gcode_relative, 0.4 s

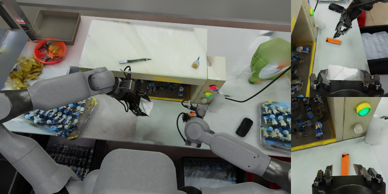R 404 -264 81, 48 -10 -87, -21 -98 -1, 50. L 390 -42 185, -4 -62 -78, -100 6 0, 72. Camera 51 -46 1124, 39 2 -92, 9 -100 1

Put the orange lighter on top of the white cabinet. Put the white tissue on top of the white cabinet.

T1 G91 G1 X-8.1 Y1.2 Z-3.7 A-0.4 B-0.2 C-2.9 S49.9
T2 G91 G1 X9.5 Y9.5 Z19.4 A-0.3 B0.2 C0.8 S59.5
